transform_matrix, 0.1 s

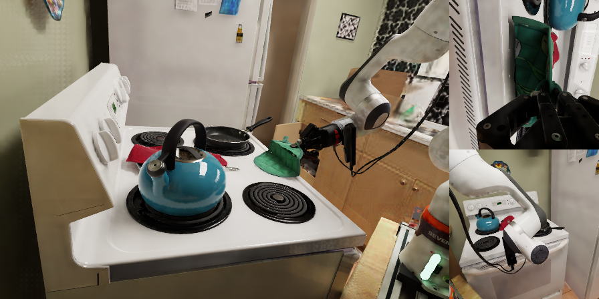R 442 -27 112, 51 79 -35, 19 29 94, 10. Camera 110 793 395, 57 -74 -36, -76 -64 13
matrix: -0.839 0.194 0.508 0.442 0.544 0.291 0.787 -0.027 0.005 0.937 -0.350 0.112; gripper: 0.010

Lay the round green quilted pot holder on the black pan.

matrix: -0.840 0.189 0.508 0.444 0.542 0.292 0.788 -0.028 0.000 0.938 -0.348 0.111; gripper: 0.000
